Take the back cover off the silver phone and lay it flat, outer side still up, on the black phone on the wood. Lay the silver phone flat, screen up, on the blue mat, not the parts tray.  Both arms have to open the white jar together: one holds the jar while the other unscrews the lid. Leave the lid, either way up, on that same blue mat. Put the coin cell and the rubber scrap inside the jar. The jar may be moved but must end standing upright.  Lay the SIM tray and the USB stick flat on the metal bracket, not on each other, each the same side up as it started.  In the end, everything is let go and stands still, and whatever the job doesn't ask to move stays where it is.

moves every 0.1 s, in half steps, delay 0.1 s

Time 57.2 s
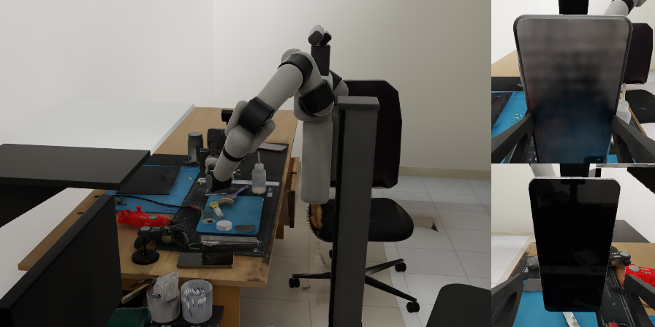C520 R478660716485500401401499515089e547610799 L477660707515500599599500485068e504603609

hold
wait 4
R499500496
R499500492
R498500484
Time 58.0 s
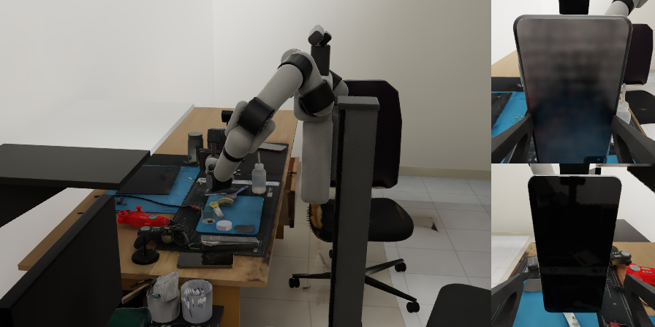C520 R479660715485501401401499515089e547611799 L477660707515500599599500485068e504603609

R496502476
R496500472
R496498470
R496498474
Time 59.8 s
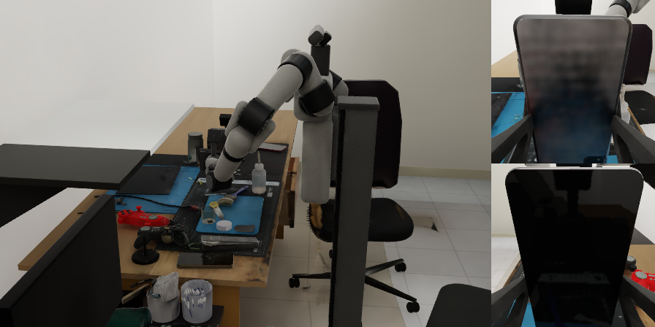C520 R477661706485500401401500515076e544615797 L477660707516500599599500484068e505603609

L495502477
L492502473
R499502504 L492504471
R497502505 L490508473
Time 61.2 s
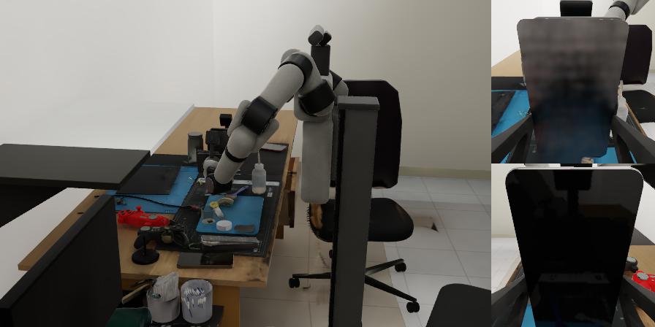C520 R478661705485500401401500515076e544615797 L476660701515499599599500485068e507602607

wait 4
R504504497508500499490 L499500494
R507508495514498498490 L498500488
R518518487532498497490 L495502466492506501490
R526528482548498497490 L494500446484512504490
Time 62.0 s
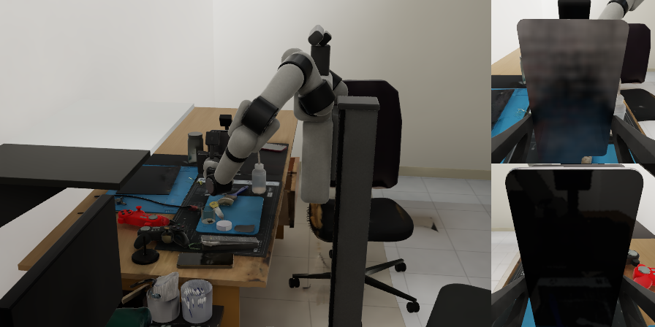C520 R479663705486509401401501514076e544612797 L477660699517500599599500483068e507601606

R532536481560496495490 L489502423469524511490
R528542482568498494490 L487504409460534514490
R531546479570498496490 L483506401455540523490
R531548477568496496490 L487510399453546525490
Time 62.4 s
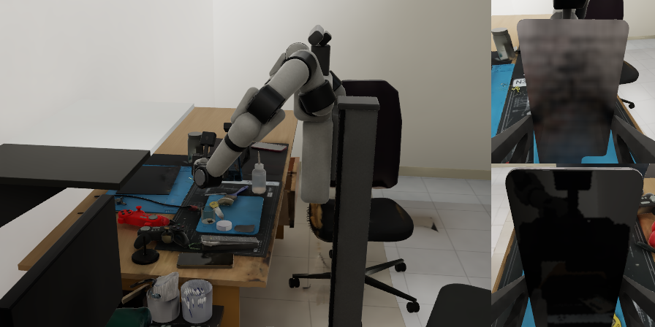C520 R485674702489553416401502514076e543603797 L476662683536524590593500463068e511593604

R532554471566494496490 L489520399455546527490
R532558469566492496490 L487524401456546533490
R533564463566492496490e375552421 L492532404461548536490
R533568461566492494490e369582394 L490536408463550540490e496494503
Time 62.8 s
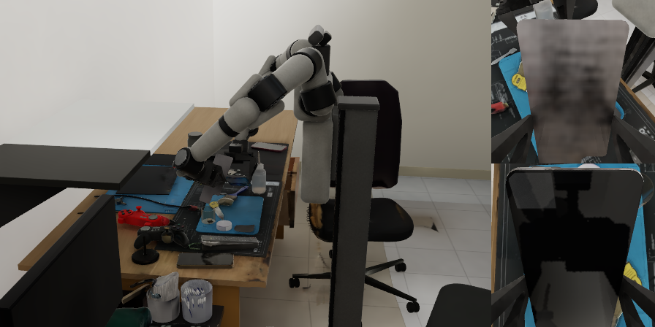C520 R493688700495588453401501514076e529606789 L475669660553560561576500434068e511586606

R529570463560492495490 L488546405468550541490e500498498
R528568459548494495490 L490552404474548542490
R527560466532496495490 L496566402476544544490
R520552473518496497490 L492566406481544547490
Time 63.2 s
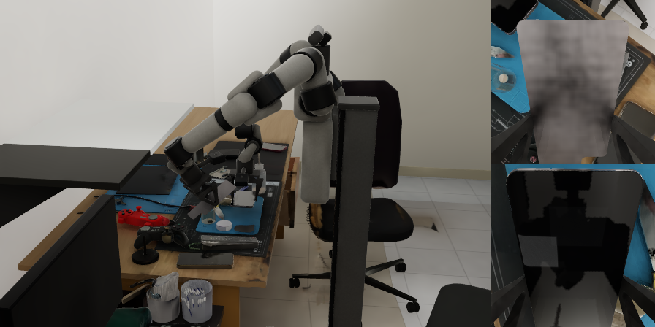C520 R498703696499600494401500511076e510624769 L472679638545586523546500411068e512585606

R510538484508498499490e493526469 L491566412487544546490
R501530494 L494570418491544546490
R501516494 L499574425494538541490
R495508495 L501572435497534535490
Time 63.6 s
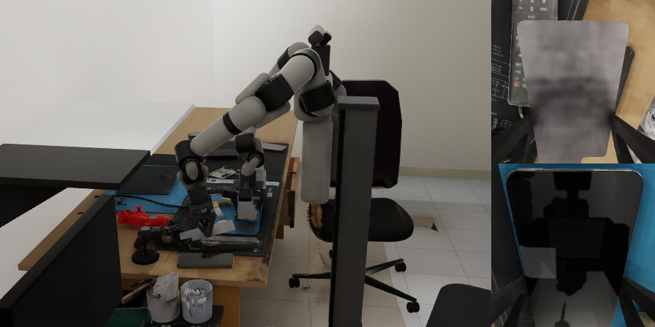C520 R500710694501600501401501510076e509632762 L470694618516599502515499401068e516586602

R495504495 L500560460502524524490
R495502495 L504550483502514514490
R495502495 L504540501503506506490
R495502495 L503530508
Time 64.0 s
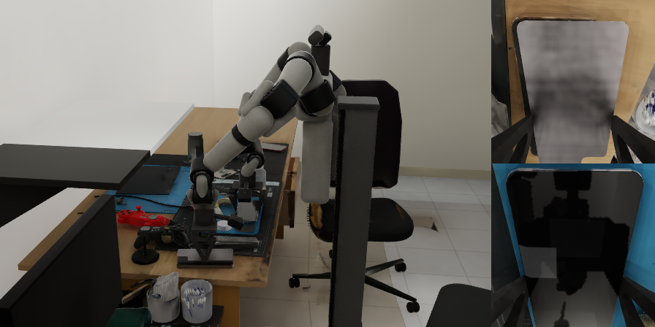C520 R500711694501600501401501510076e509632762 L469705609500600498501498400068e519589599

R495502495 L499520510
R495502495 L497514508
R495502495 L495506509
R495502495 L495502509
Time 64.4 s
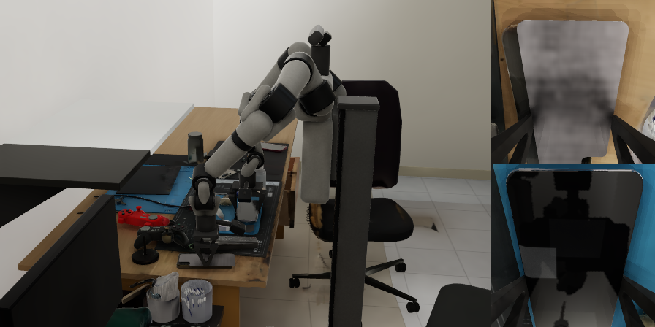C520 R500711694501600501401501510076e509632762 L470709609500600499501499400068e518592599

R495502495 L495500509
R495502495 L497500508
R495502495 L497500508
R495502495 L497500507
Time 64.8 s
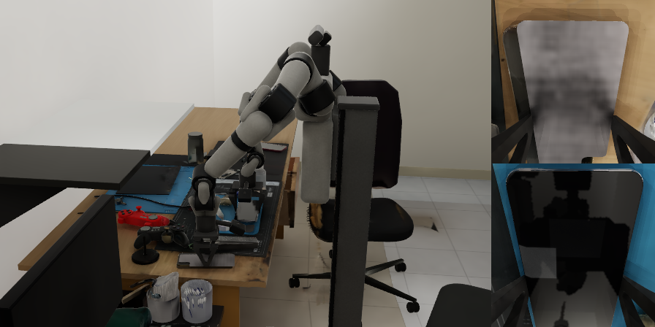C520 R500711694501600501401501510076e509632762 L470709609500600499500499400068e517592599

R495502495 L497500505
R495502495
R495502495
R495502495
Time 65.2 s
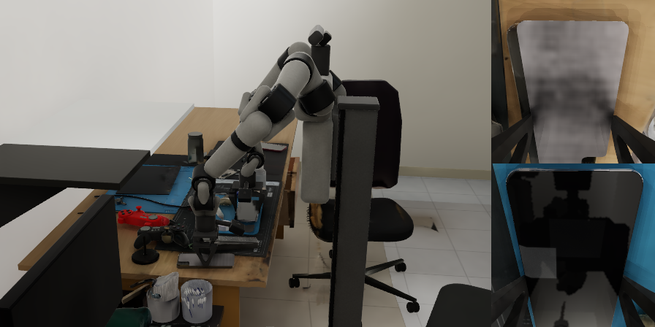C520 R500711694501600501401501510076e509632762 L470709610500600500500500400068e517592599

R495502495
R495502495
R495502495
R495502495498500502514 L500500500500500500514
R495502495498500502511 L500500500500500500511
R495502495498500502508 L500500500500500500508
R492504497
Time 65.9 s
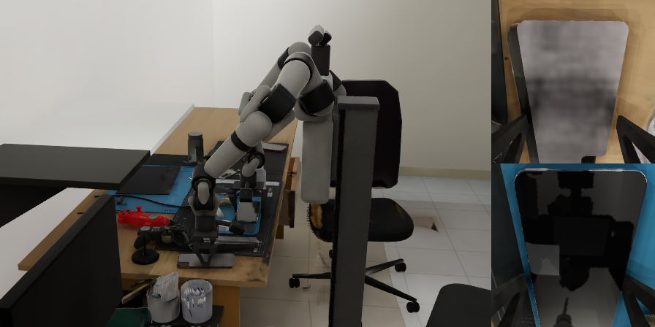C520 R501711694501600501400501509084e508631762 L470709610500600500500500400078e517592599

R492498497 L500494500
R491494495 L500490500
R492482497 L504472499
R495470497 L504456499
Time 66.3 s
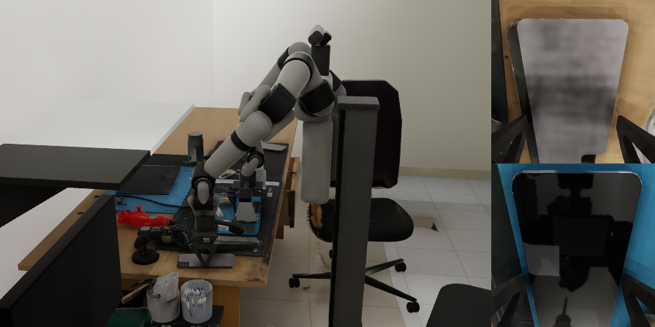C520 R500710694501600501400501510085e508631762 L469708610499600500500500400078e518591599

R494454501 L510436499
R486448504e489466508 L516424498
R479446507e483448507 L518420495
R473444506 L517424493
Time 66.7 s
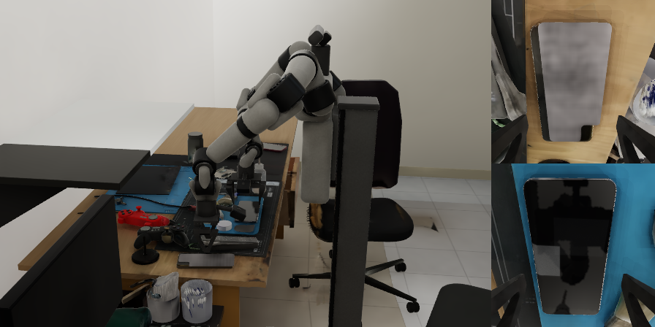C520 R498701694502600501401501510085e507628762 L471696610499600501500501400078e524584598

R478458503 L516446496
R491476505e488454502 L512466498
R501492508e492462501 L510486501
R495496505 L508496501
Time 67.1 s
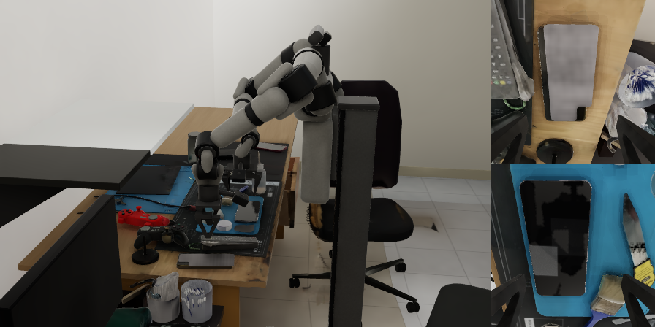C520 R495694694500600500400500510085e504620763 L472686609498600500500500400078e529579598

L508500501
L508500501
L508500501
L508500501
L506500501
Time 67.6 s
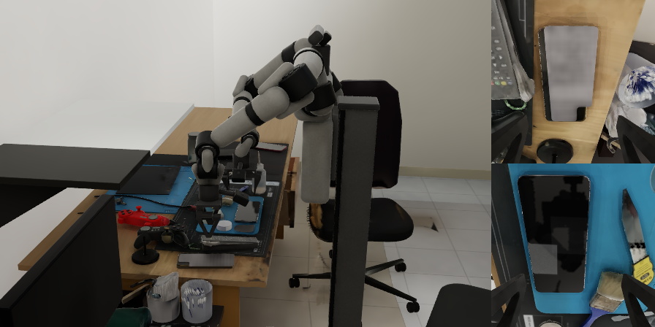C520 R495694694500600501400500510085e504618763 L472686609499600500500500400078e530578598

hold
hold
hold
hold
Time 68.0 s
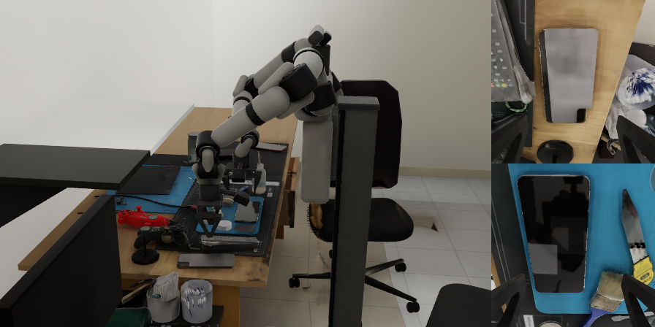C520 R495694694500600501400500510085e504618763 L473686609499600500500500400078e530578598

hold
hold
hold
hold
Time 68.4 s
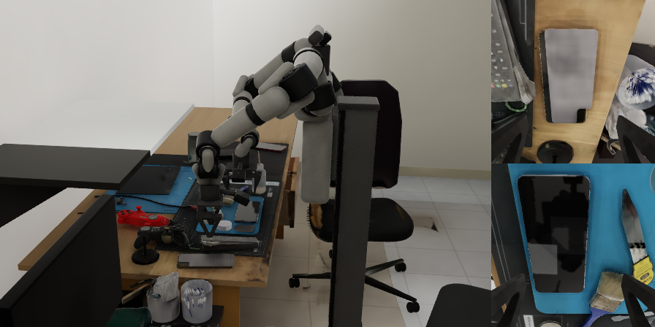C520 R495694694500600501400500510085e504618763 L473686609499600500500500400078e530578598

hold
hold
hold
hold
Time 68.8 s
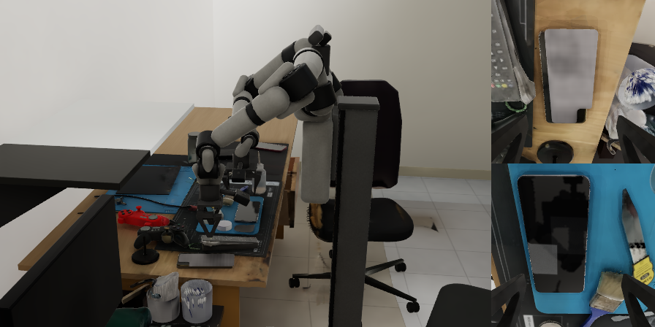C520 R495694694500600501400500510085e504618763 L473686609499600500500500400078e530578598

hold
hold
hold
hold
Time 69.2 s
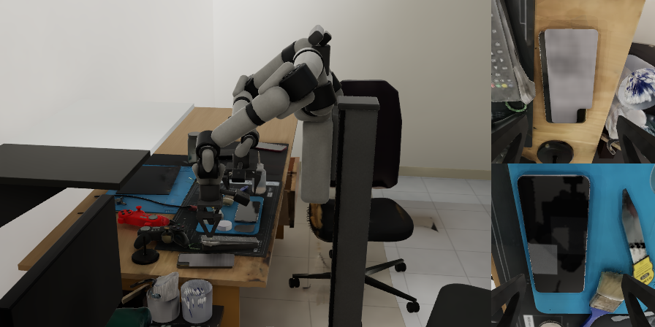C520 R495694694500600501400500510085e504618763 L473686609499600500500500400078e530578598

done
